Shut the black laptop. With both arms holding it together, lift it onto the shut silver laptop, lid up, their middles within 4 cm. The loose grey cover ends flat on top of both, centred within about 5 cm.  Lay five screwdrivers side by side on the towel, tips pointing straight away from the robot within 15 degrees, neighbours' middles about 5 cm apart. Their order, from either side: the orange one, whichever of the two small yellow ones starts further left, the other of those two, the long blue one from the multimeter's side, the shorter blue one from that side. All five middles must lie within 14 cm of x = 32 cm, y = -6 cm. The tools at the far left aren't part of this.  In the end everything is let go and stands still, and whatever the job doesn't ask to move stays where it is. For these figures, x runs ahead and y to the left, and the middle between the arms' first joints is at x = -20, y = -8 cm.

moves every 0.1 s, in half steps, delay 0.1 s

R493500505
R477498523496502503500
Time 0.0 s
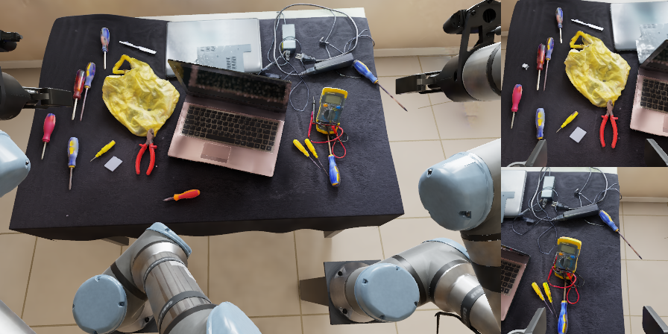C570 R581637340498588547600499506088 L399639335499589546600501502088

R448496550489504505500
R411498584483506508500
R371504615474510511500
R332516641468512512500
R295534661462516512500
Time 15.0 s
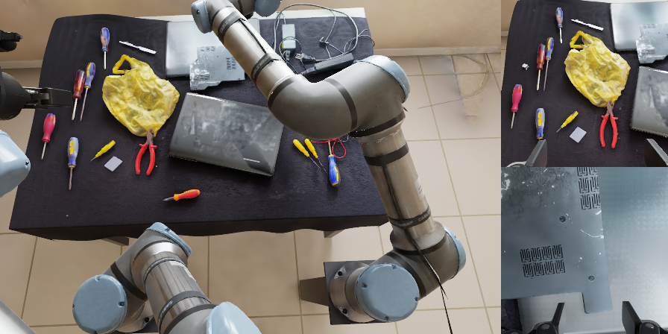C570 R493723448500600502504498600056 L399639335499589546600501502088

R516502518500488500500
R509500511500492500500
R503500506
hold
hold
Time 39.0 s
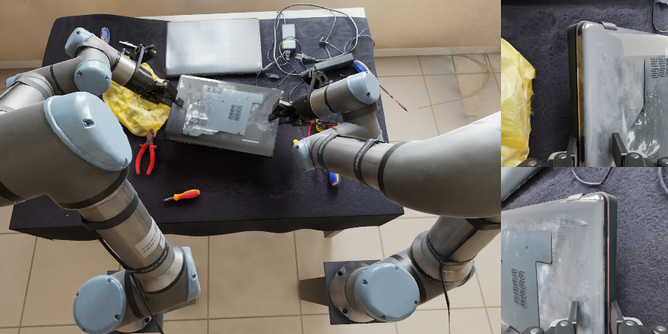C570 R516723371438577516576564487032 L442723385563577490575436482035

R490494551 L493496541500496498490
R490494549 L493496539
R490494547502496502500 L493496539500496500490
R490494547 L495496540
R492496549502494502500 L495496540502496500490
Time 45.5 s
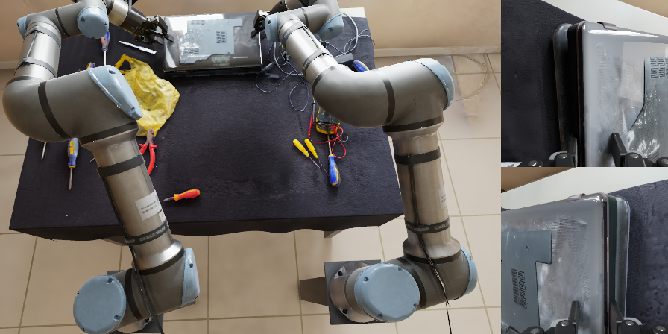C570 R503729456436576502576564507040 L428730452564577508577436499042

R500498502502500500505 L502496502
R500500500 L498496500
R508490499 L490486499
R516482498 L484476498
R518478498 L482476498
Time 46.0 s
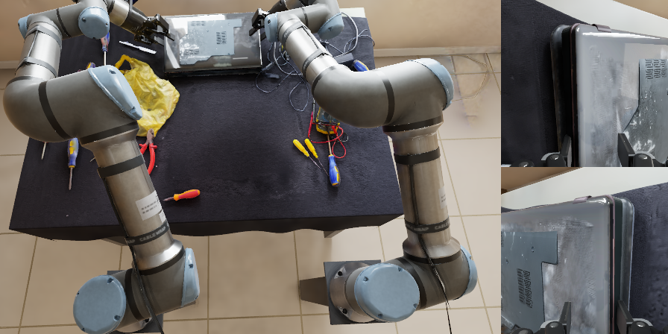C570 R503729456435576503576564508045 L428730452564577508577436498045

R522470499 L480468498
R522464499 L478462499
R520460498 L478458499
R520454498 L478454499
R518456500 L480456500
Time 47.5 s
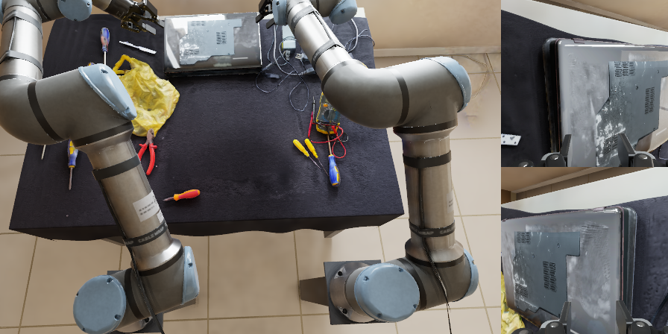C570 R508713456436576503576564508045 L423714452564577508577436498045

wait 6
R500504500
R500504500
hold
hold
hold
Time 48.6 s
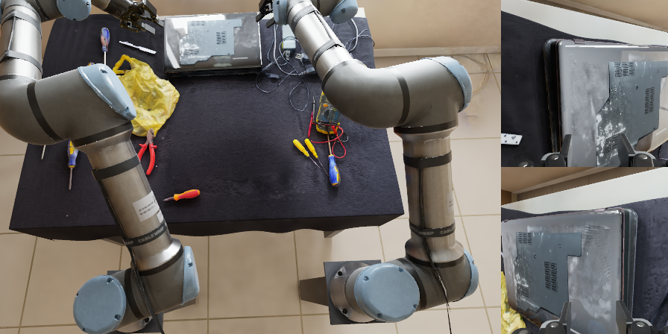C570 R509713456435576503576564508045 L422714452564577508577436498045

hold
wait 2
L502500498498498500500
L507498493496496500500
L514496486492494501500
L521490474487490505500
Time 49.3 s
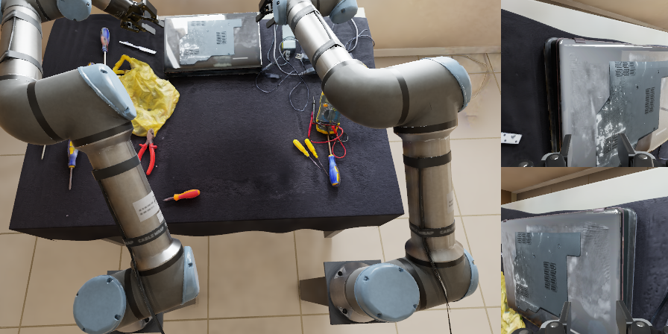C570 R509713456435576503576564508045 L423715451564577508577436499045

L531480461483486506500
L538476448479480510500
L546474433474476511500
L554472420470470515500
L560470404468466516500
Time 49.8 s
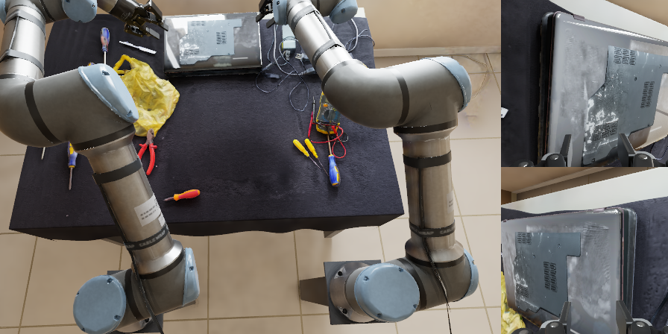C570 R509713456435576503576564508045 L428713445561579505578439512045

L566470391465462520500
L569472375463458522500
L571474362461452523500
L571476347461448525500
L570480335463444526500
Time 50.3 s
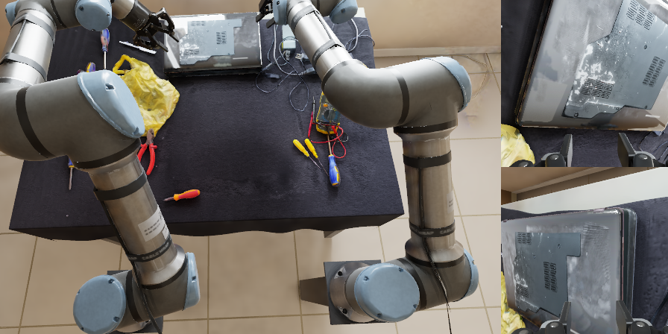C570 R509713456435576503576564508045 L438709428552585501579452539045

L568484323464442528500
L565488312466438530500
L560494304466436530500
L555500297470434533500
L549508290472432533500
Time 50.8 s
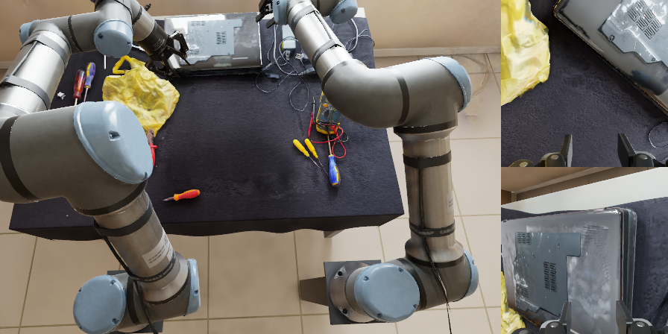C570 R509713456435576503576564508045 L448708402539592497567473569045

L542514287476432533500
L534522287478430532500
L526528286482430532500
L519534289486432531500
L513538294488434529500
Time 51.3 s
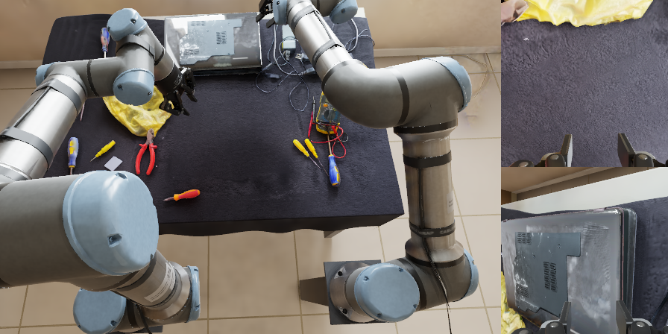C570 R509713456435576503576564508045 L454710370525597496541494591045

L508542302492436529500
L501544311495438528500
L497546322497440526500
L492546336499444524500
L490544352502448520500
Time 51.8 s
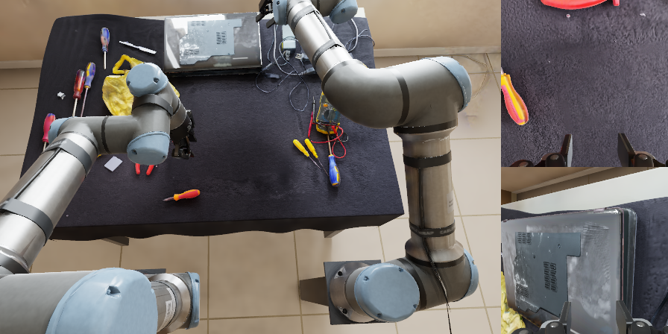C570 R509713456435576503576564508045 L456717341511599497509502600045

L488542368502454518500
L488538386502460514500
L487534404503468512500
L489528424503474510500
L492520447503482508500
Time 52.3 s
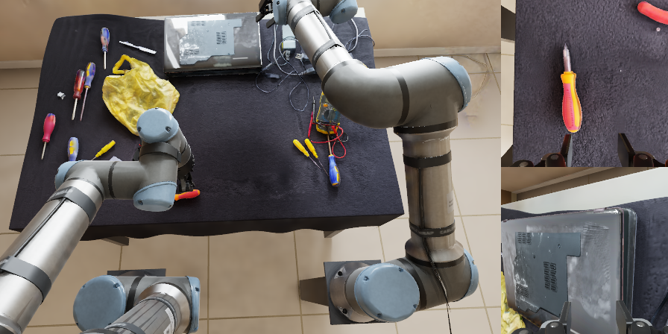C570 R509713456435576503576564508045 L454723320502600499484502599045

L494512467503488504500
L496506481502494502500
L499502492
hold
hold
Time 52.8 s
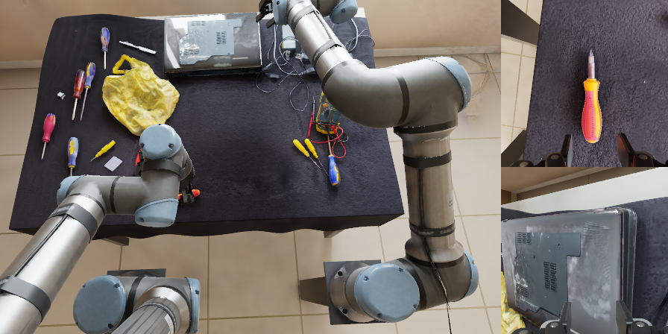C570 R509713456435576503576564508045 L453725316500600499479501598045

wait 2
L498510500502500500490
L498522500502500500490
L498534498500500500490
L498538498
L498542498
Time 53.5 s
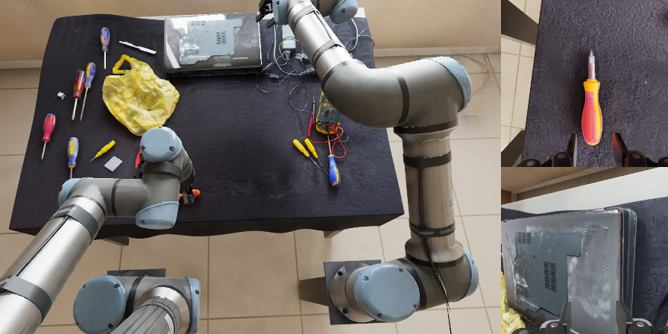C570 R509713456436576503576564508045 L453727316500600500479500598036

L500544498
L500548498
L500546500
L500544500
L500542500
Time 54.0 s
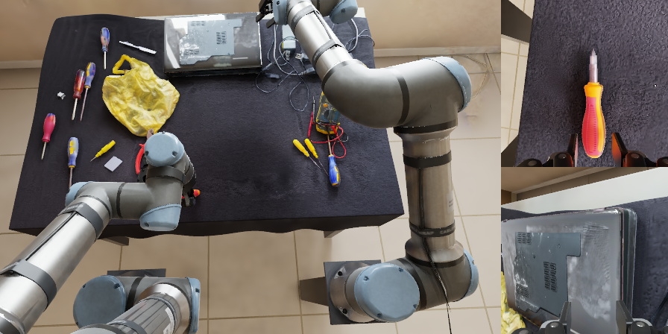C570 R509713456436576503576564508045 L453733315500600500479500598036

L500534500
L500526498
L500518498500500500464
L500512498500500500464
L500508500500500500464
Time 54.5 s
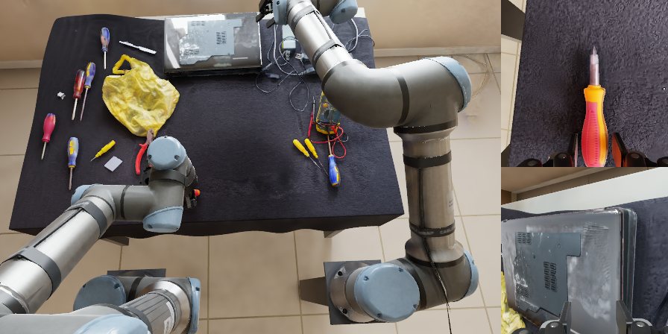C570 R509713456436576503576564508045 L453738315500600500479500598036

L500504500
L500502500500500500476
L500500498500500500476
L500496498500500500476
L500494498
L500482498
L500470498
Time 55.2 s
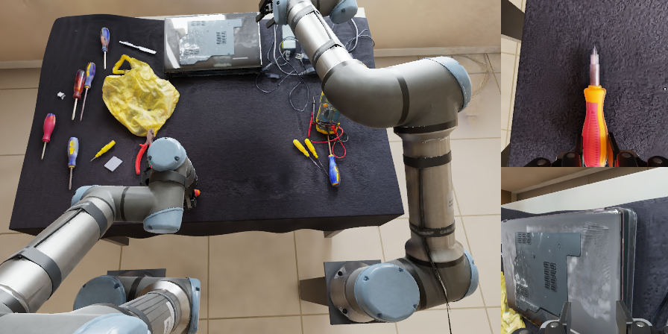C570 R509713456435576503576564508045 L453738315500600500479500598024

L500460500
L500456502
L500454502
L500452502
L500450502
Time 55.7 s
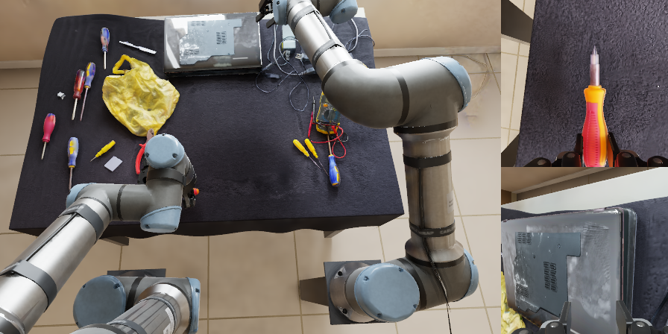C570 R509713456435576503576564508045 L453733315500600500479500598024

L500452502
L500462502500548500490
L500474502500594502490
L500484502500640502490
L500492502500670502490
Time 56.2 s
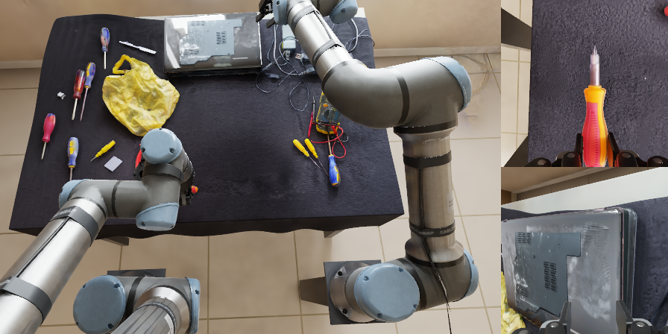C570 R509713456435576503576564508045 L453727315500600500495500600024

L500496502500638500490
L500498502500598500490
L500498502500560500490
L500498502500532500490
L499496508500518500490
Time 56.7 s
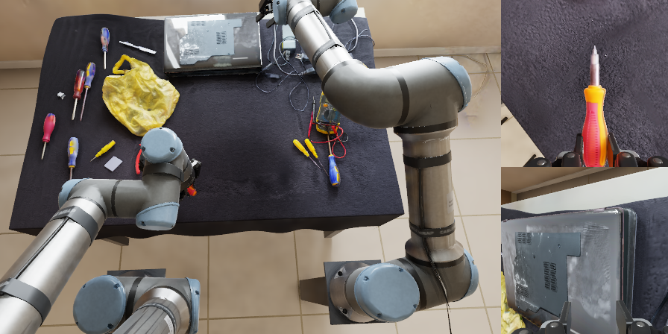C570 R509713456435576503576564508045 L453726315500600500554500584024

L501492526500520500490
L504488553500532500490
L508484586500548500490
L510484616498564500490
L515486645500578500490
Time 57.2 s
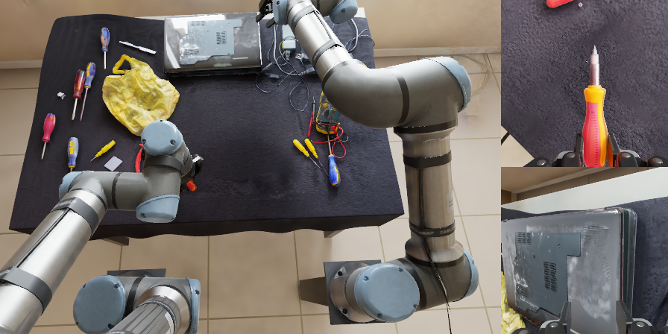C570 R509713456435576503576564508045 L454724322500600500568500573024

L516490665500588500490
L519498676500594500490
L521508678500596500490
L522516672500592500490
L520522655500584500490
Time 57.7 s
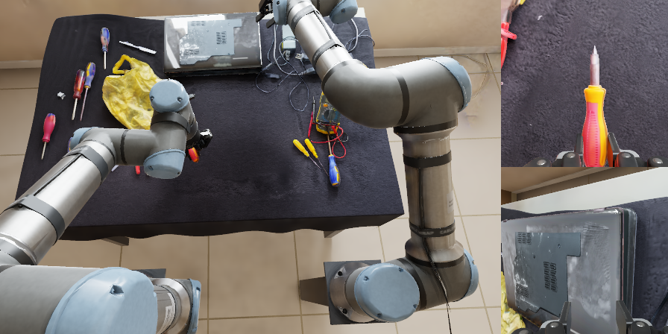C570 R509713456435576503576564508045 L456723344500600500592500539024

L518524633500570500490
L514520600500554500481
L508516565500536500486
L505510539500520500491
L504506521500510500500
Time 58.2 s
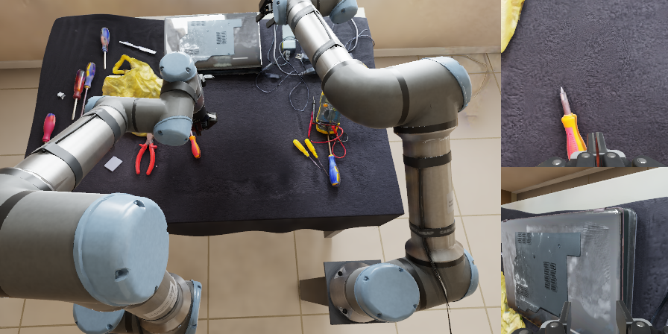C570 R509713456435576503576564508045 L458726362500600500600500506002

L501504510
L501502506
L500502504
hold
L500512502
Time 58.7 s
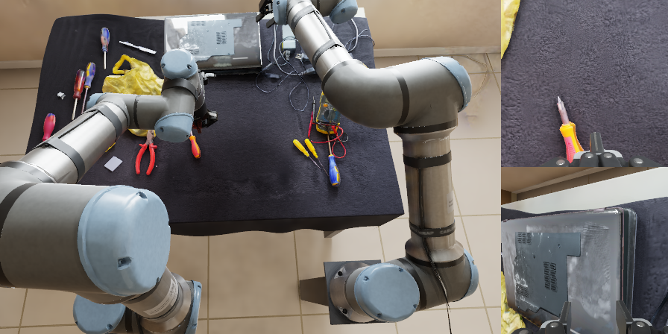C570 R509713456435576503576564508045 L459727363500600500600500503000

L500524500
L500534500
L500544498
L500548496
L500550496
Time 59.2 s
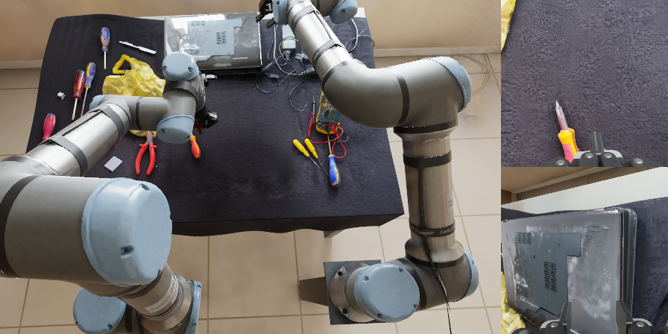C570 R509713456435576503576564508045 L459730364500600500600500503000

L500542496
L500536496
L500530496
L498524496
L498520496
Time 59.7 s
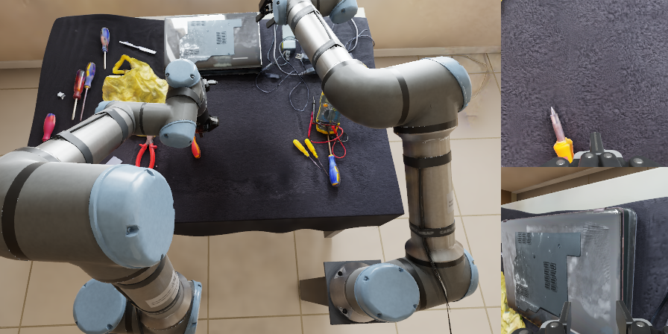C570 R509713456435576503576564508045 L459736364500600500600500503000

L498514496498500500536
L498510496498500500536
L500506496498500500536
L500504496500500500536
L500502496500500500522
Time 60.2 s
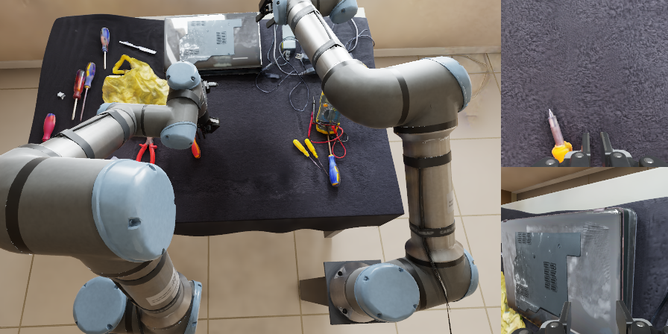C570 R509713456435576503576564508045 L459738364500600500600500503020

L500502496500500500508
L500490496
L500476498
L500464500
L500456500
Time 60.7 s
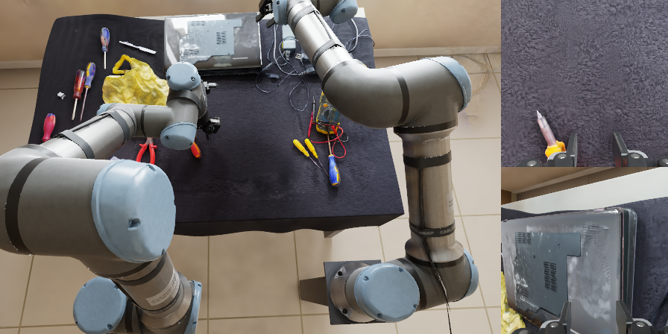C570 R509713456435576503576564508045 L459738363500600500600500503036

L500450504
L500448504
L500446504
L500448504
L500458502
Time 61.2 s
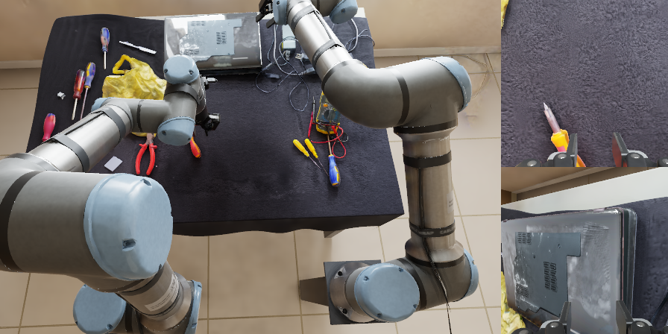C570 R509713456435576503576564508045 L459731363500600499600500503036

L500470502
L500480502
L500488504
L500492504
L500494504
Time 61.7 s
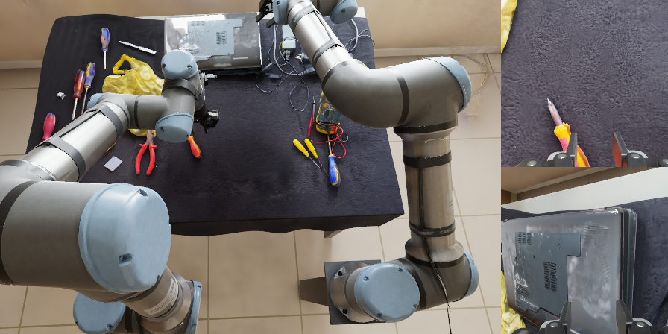C570 R509713456435576503576564508045 L459727363500600500600500503036

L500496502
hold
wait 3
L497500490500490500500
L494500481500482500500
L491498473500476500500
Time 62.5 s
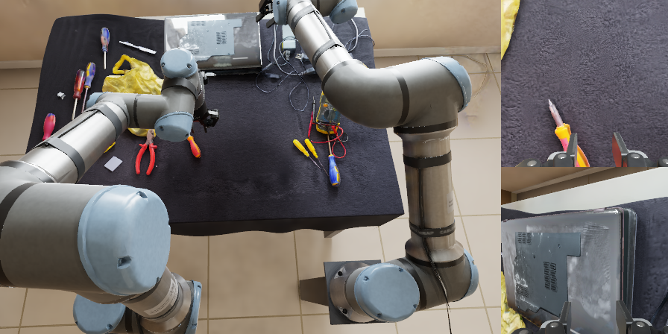C570 R509713456435576503576564508045 L459726363500600500600500503036

L490498469500474500500
L490498467500474500500
L492498469500476500500
L491498471500476500500
L491498473500478500500
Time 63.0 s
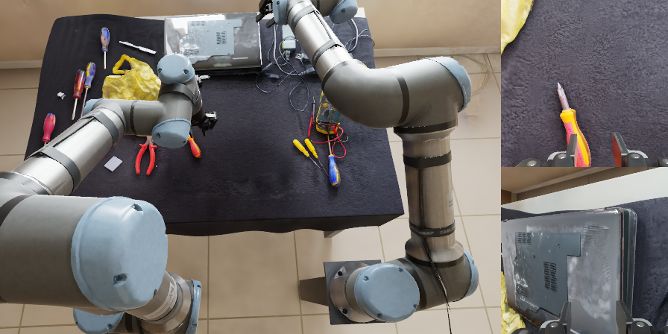C570 R509713456435576503576564508045 L457726359500600500599500516036

L493498475500480500500
L493498477498482500500
L494500481498486500500
L494500481498486500500
L496500483498488500500
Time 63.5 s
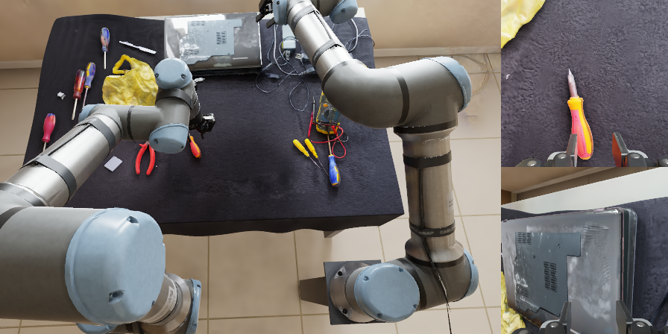C570 R509713456435576503576564508045 L456725356500600500597500526036

L496500483500488500500
L496500483500490500500
L496500485500490500500
L497500488500490500500
L497500490500492500500
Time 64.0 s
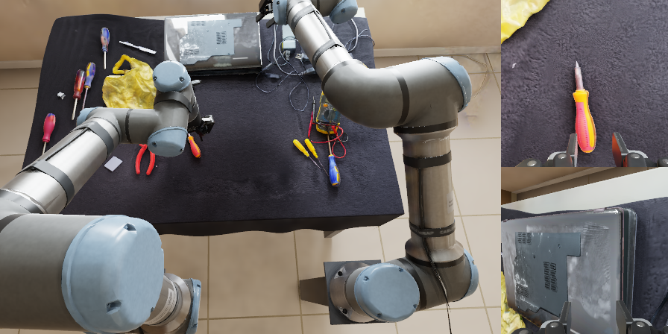C570 R509713456435576503576564508045 L455725354500600500595500532036

L497500490500492500500
L497500490500492500500
L497500490500492500500
L497500490500492500500
L497502490500494500500
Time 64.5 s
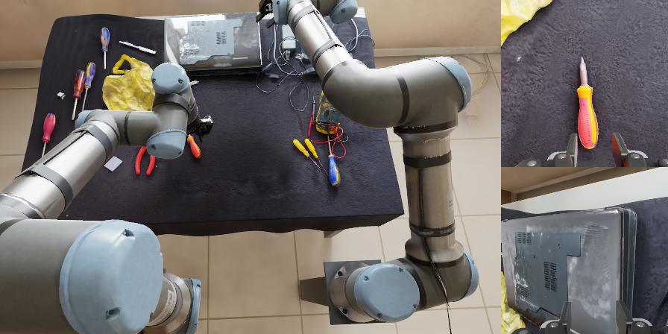C570 R509713456435576503576564508045 L455725353500600500593500536036

L497502490500494500500
L497502490500494500500
L497500490498494500500
L497500492498494500500
L499500492
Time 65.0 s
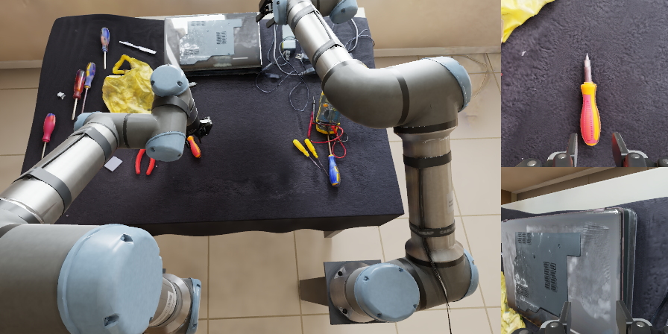C570 R509713456435576503576564508045 L455725352500600500592500538036

L499502494
L500502496
L500502496
L500502496
hold
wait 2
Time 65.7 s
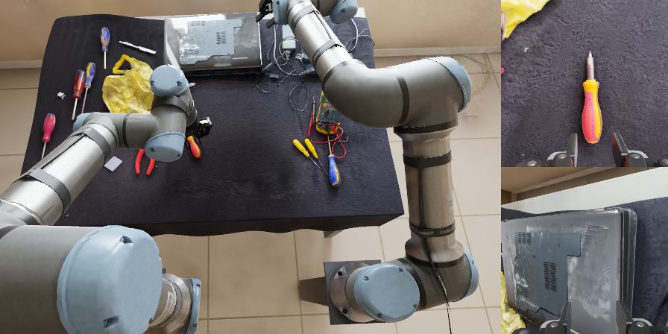C570 R509713456435576503576564508045 L455725351500600500592500540036

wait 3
L500512502502498500500
L500524500
L500536502502496500500
L500538500
L500542500
L500544500
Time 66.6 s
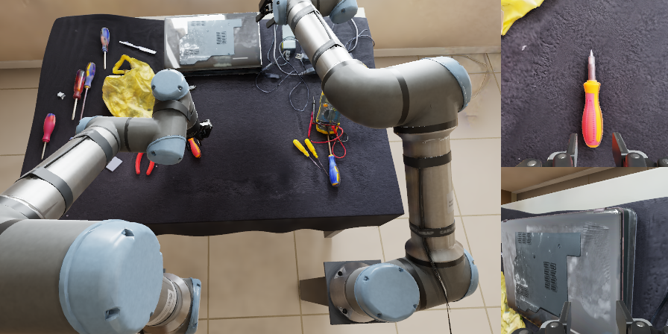C570 R509713456435576503576564508045 L455728351500600500591500541036

L500548500
L500546500
L498544500
L498542500
L498536500
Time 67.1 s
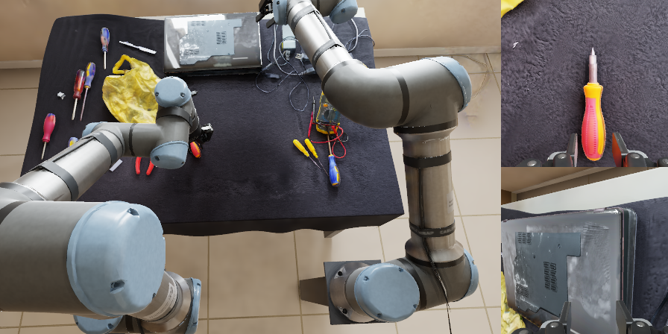C570 R509713456435576503576564508045 L455734351500600500591500541036

L498528500
L500520500498500500464
L500512500498500500464
L500508500500500500464
L500504502
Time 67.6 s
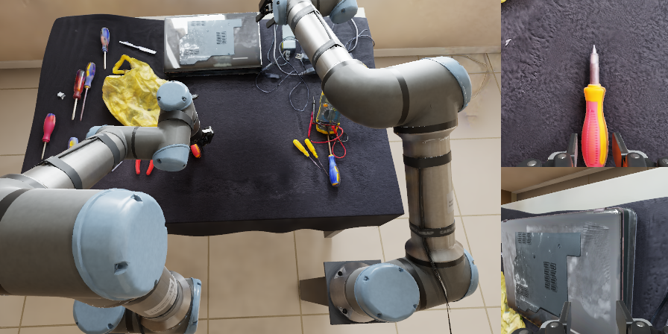C570 R509713456435576503576564508045 L455738350500600500591500541030

L500504502500500500476
L498504500500500500476
L498500500500500500476
L498496500
L498484498
L498472498
L500462498
